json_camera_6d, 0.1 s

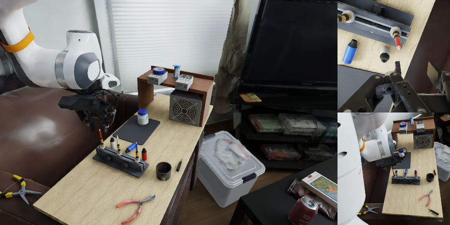R -260 63 712, -6 82 56, -99 -11 5, 45. Camera 744, 4 -85 -52
{"arm": {"position": [-0.260, 0.063, 0.712], "rotation": [-0.106, 0.555, -0.825, -0.993, -0.110, 0.053], "gripper": 0.045}}

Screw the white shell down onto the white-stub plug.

{"arm": {"position": [-0.235, 0.064, 0.710], "rotation": [-0.261, 0.500, -0.826, -0.964, -0.177, 0.198], "gripper": 0.045}}
